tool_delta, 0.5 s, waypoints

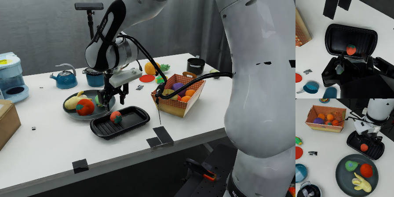R -140 517 820, 0 100 0, -72 0 -69, 73. Camera 602, 0 50 86, 100 0 0

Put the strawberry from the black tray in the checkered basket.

R498501563500500500499
